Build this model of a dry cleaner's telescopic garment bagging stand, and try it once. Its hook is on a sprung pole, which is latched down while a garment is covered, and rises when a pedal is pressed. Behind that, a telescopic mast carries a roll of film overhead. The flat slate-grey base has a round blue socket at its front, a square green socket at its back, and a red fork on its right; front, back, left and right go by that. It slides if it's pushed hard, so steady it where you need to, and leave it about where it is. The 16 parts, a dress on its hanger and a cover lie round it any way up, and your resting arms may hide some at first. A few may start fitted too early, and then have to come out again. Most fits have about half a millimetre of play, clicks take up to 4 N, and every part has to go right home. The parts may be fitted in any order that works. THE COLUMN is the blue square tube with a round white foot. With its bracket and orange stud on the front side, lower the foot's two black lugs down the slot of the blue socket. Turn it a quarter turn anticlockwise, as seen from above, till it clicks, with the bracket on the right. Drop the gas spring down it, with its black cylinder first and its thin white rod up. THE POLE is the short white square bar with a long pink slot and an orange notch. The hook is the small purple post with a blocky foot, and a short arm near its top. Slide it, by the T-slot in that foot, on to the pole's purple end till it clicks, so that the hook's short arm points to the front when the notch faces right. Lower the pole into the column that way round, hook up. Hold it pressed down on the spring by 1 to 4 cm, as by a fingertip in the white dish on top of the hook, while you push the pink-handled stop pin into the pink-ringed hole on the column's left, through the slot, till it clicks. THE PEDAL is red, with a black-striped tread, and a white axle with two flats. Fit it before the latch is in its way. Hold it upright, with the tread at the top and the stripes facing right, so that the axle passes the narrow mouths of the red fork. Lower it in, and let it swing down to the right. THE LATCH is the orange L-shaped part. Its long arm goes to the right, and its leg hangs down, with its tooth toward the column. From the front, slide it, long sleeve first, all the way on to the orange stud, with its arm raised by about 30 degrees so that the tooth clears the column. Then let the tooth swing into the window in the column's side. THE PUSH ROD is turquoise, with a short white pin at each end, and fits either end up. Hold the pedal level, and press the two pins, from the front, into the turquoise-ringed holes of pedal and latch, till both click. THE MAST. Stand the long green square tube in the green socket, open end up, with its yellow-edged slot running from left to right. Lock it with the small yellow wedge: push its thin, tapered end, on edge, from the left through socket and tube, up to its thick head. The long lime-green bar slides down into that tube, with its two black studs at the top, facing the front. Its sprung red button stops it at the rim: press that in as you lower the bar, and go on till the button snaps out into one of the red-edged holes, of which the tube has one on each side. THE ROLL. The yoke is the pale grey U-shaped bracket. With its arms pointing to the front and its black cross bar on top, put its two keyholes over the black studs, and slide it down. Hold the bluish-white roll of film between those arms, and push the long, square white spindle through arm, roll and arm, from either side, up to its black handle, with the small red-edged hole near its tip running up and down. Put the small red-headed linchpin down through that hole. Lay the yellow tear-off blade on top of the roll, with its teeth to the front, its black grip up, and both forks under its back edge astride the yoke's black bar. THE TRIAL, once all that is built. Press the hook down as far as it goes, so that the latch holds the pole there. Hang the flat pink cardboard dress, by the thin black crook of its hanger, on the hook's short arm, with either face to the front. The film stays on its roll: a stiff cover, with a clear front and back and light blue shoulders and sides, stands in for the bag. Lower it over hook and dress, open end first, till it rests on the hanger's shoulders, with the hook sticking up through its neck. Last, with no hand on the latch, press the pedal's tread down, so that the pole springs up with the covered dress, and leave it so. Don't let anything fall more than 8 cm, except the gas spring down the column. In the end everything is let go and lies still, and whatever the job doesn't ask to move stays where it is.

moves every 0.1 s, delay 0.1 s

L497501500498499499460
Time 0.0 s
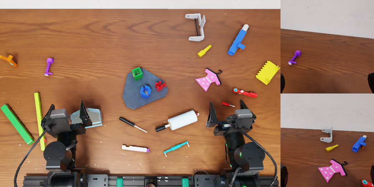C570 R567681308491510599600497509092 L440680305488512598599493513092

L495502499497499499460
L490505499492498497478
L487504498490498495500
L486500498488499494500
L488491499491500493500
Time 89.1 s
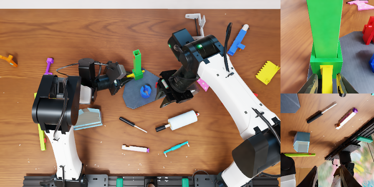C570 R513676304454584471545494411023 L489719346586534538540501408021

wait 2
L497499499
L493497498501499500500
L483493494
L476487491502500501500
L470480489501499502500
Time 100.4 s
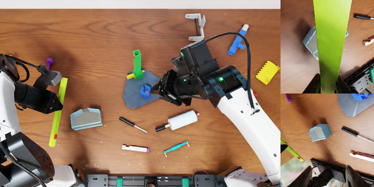C570 R509669309435576509573565477036 L434684303543590500584460463014

R492495497520480506500 L544468512521519484490
R493495498520481506500 L545471509520520484490
R495496499521481506500 L546474507519520483490
R495496499521481507500 L546479505518520483490
R495496498521481507500 L547483502517520482490
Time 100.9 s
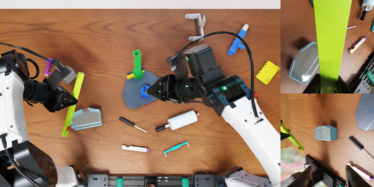C570 R507667310426566514568573512036 L448677306557582506565459436014

R494496497521481507500 L547486502517519482490
R494495497521480507500 L546488503518519482490
R494494497521480507500 L545490503518519482490
R494495497521480507500 L545491502517519482490
R494495497521480507500 L545494502517519481490
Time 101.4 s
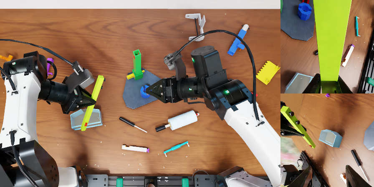C570 R505664311418555514555571545036 L463677305572570502539462416014

R494495496521480507500 L545498502516518481490
R494495497521480507500 L543503502514517481490
R494497497521481507500 L541506501511517482490
R495500497514485505500 L529501501507511486490
R495503497513485505500 L523499501505508488490
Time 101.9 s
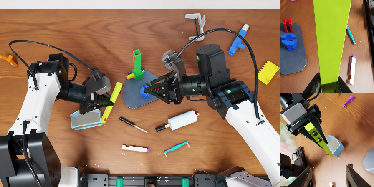C570 R504660311411544510537558573036 L477681306582557495513475404014

R495503498515484506500 L519498502505506489490
R494502500518483507500 L516498501503505491490
R494502498519481507500 L512496501501503493490
R494501498519481507500 L510493502501502494490
R494499499521481507500 L509493502500501495490
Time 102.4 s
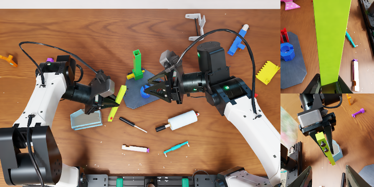C570 R503660311407536503519542589036 L480683306584553493505479402014

R489497499518483507500 L509493502500501495490
R486495499516486507500 L509494502500501495490
R484495499512489506500 L507494502500501496490
R485496498508491504500 L504495502
R485499497504493503500 L502496503
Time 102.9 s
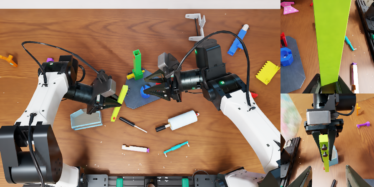C570 R501660312405530496503524597036 L482682306586550492504478402014

R484499498502494502500 L501497503
R484500497501495502500 L500497503
R485502498500496501500 L500498503
R488502499499497501500 L499498502
R491504499497498500500
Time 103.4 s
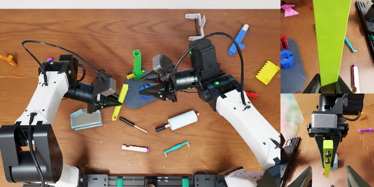C570 R497659311404528493498518598036 L483681306587549492503479402014

R493504500496498500500
R493505499496498500500
R493504499497498500500
R493504499497498500500
R495503500497498500500
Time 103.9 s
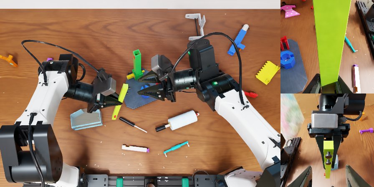C570 R496660311404528493498519598036 L483681307587549493503480402014

R497500500
R498497500
R498495499
R499496499
hold
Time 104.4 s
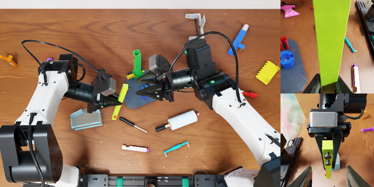C570 R495660311404528491497521598036 L483681306587549492503480402014

hold
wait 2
R497501500
R494501500501500500500
R488503499
R485504500501501500500
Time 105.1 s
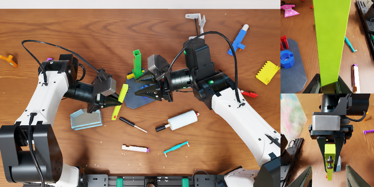C570 R493659310404526489494519598036 L483681306587549492503480402014

R485508500
R487512501498503498500
R493513502497504498500
R495515502497504497500
R495516501496504497500
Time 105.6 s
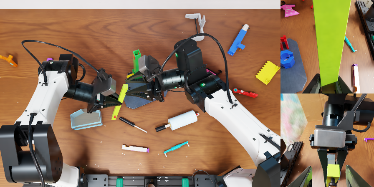C570 R487658310404525489493516598036 L483681306587549492503480402014

R494517501497503497500
R494517501497503497500
R495517501497503497500
R496516501497503497500
R497516501497503497500
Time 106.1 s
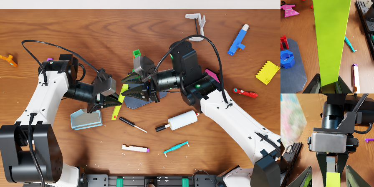C570 R484659309404525489493517598036 L483681306587549492503480402014

R498515501497503497500
R500514501498503497500
R501513501498503498500
R501513501499503498500
R502514501498503497500
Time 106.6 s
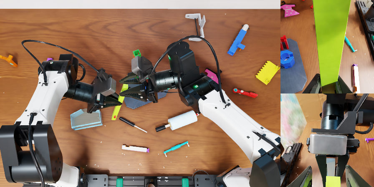C570 R483659309404525490494517598036 L483681306587549492503480402014

R502514501498503497500
R502510501499502498500
R501507500
R500503500
hold
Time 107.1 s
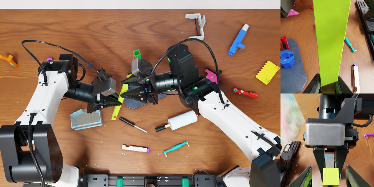C570 R484663310404527491496519598036 L483681306587549492503480402014

hold
R500500500500500500464
R500500500500500500464
R500500500500500500487
R500500499500499500487
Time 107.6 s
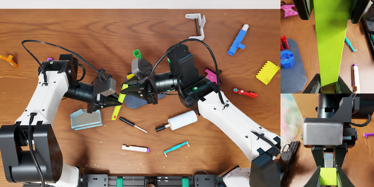C570 R484663310404527492497519598014 L483681306587549492503480402014

R500500499500499500487
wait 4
L501500500499499500514
L501500500499499500512
L500500500500499500509
R500496500
R500495500
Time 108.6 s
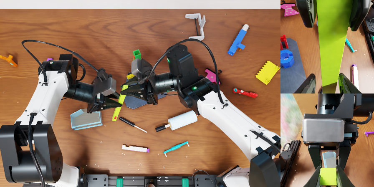C570 R484664310404528491497520598014 L483681306587549492503479402025

R500495500
R500496500
R500496501
R500496501
R500496501
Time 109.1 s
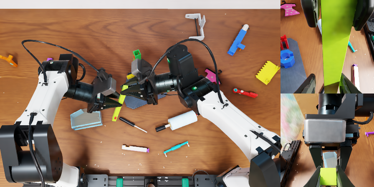C570 R484664309404528491496520598014 L483681307587550493503479402025

R500496501
R500496501
R500496501
R500496501
R500497501
R500497500
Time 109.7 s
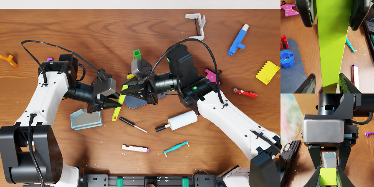C570 R484663310404528491496520598014 L483681306587549493503479402025

R500498500
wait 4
L495498501
R500500500 L490495502500499500500
L480489503
L472484507
L472484511505501501500
R500502502 L475491511506503502500
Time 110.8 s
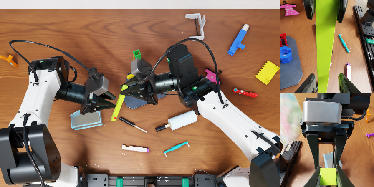C570 R483663309404527490495520598014 L477677305588548493506475403025

R500502502 L483498508505503502500
R501502501 L489502507504503502500
R503497502499502498490 L494503506503503502500
R505492504499504498490 L495503506501502502500
R508477507500509496490 L495502505
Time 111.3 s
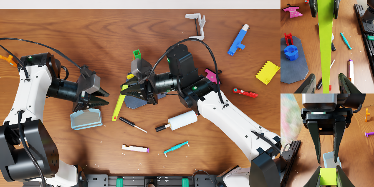C570 R484663309404528491497521598014 L473675306588548495505480402025

R509464510501512494490 L495502505
R508467510501511495490 L496502504
R507465514502514495490 L498502503
R507469516499516493490
R506473516498516493490
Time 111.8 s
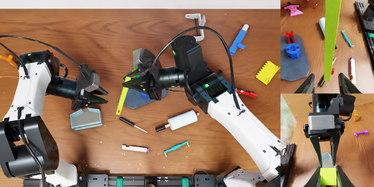C570 R487651312406535503511519598014 L472675307587549494504480402025

R507468519500518494490 L503499502501496500500
R508467521499520493490 L506499504502493500500
R506473518499517494490 L507497502501492499500
R506473522500519494490 L512494500499486498500
R506477525498521492490 L515494503500481497500
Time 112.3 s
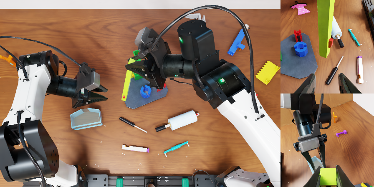C570 R490636318412542524533516593014 L471676311586552502510487401025

R503486523498517494490 L515492498496484496500
R503488529499520494490 L517491495491481493511
R505491532497522492490 L517496501493478493511
R505487537498526492490 L520496500493475493506
R506485540499528493490 L519497498490473493500
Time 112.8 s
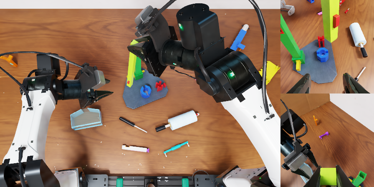C570 R492623327425549545556510582014 L476673317582548532534504406036

R506489541500529494490 L517502499488471493500
R506494542500529494490 L514507503487469493500
R505501543500529494490 L511510506489468494500
R505504543501529495490 L508511509491467494500
R503510540501526496490 L506511511493466495500
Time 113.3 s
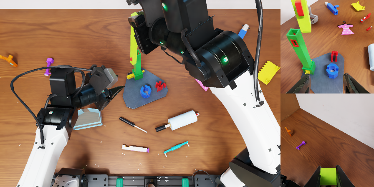C570 R493615339444550566578504563014 L484670320573543554558503419036

R503514537501524496490 L504510513496465496500
R502521528500518496490 L501509515498464497500
R501525520499514497490 L498508516500464497500
R500525513499509497490 L496506517502463497500
R500526507497506497490 L495508517502463498500
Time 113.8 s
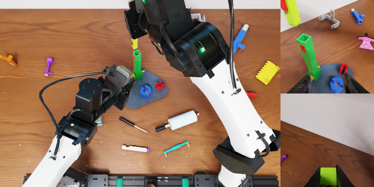C570 R492618350462548579590500544014 L492669325550538578584502445036

R502517502497504498490 L493511517502463498500
R503507499499503499490 L492506517504463498500
R503503498 L493499517506463498500
R502503498 L495491517508464497500
R501505499 L497483517511464496500
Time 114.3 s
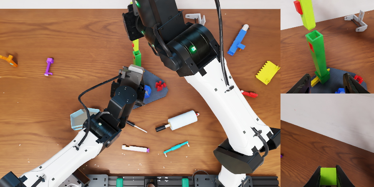C570 R493621351464550579591499542014 L495675330521539590597505475036

R501506499 L497482516512464495500
R501505499 L497484514512466495500
R501503500 L496484511511469495500
L494486506510474495500
L495487503509478495500
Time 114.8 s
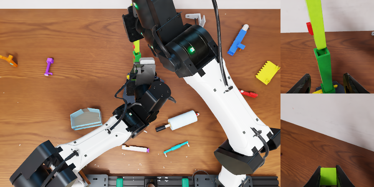C570 R493623351465551579591499541014 L499673337487530594599507511036

L497488502509481496500
L500489503509482496500
L501490502508484496500
L501491500508485496500
L501490500508487495500
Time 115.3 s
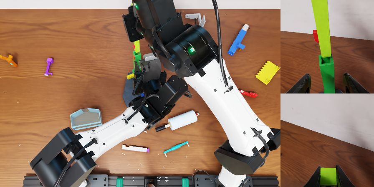C570 R493622351466551579591499540014 L499672340468526591595507531036

L501490498508490495500
L500491497507493495500
L500492496506496496500
L501494496505497497500
L502495496504498498500
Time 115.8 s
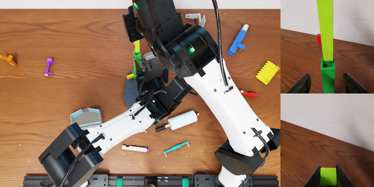C570 R493622351466550579591499540014 L499671340461524589592504539036

L502495497504498498500
L501496498503499499500
L500497499
hold
hold
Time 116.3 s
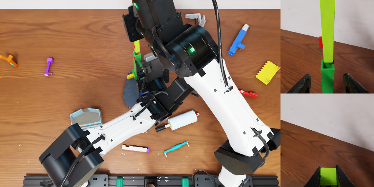C570 R493622351466550579591499540014 L499670340460521589591501541036

hold
hold
hold
hold
R501501501
R503501502
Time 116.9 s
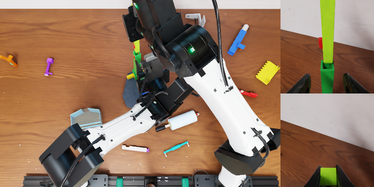C570 R493623351466550579591499540014 L499669340460521589591500541036

R503503501499499500490
R503503501
R502503501
R502502501
R502501501
